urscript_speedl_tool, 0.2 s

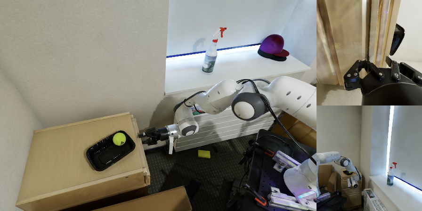R -92 872 576, -96 4 -27, -4 -100 0, 66. Camera 822, 1 71 70, 100 -1 0

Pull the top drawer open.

speedl(in_tool([-0.001, 0.008, -0.051, 0.02, -0.01, 0.00]), a=5)
rq_move(67)
